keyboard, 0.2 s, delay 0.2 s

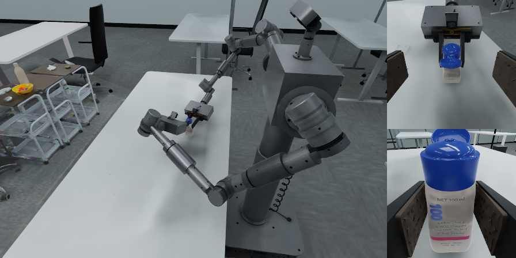R -21 739 982, -45 21 -86, -88 0 47, 37. L -65 653 898, 41 42 81, 89 1 -46, 78. Camera 833, 0 62 79, 100 0 0

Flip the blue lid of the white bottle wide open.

R> d1 f4 x37
